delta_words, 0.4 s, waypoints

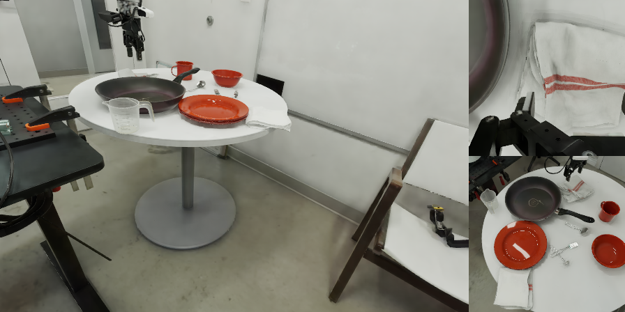R -414 231 1094, -1 100 0, -69 -1 73, 89. Camera 340, 6 53 85, 99 -11 0

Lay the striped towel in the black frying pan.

R left 1 down 4 away 13 tipnear 1 cw 1 tipright 1
